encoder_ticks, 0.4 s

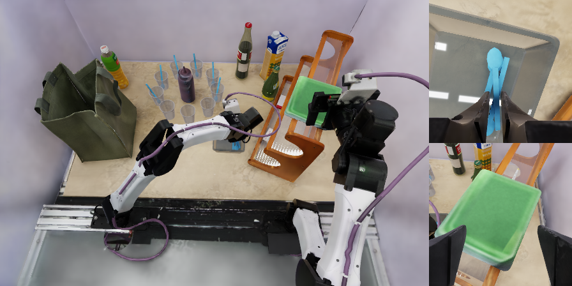R joints -15 43 68 -38 -13 -8, 254 -335 369, 97 -3 -24, 0 -100 9, 90. L joints -56 136 111 -42 -31 -67, 348 -110 27, 60 1 -80, 23 -96 17, 14. Camera -144 -34 890, 46 1 -89, 2 -100 0
1882,2537,2823,1613,1904,1955,90,1414,3600,3313,1574,1700,1287,14

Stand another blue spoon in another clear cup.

1882,2537,2823,1613,1904,1955,90,1414,3602,3313,1574,1700,1287,0
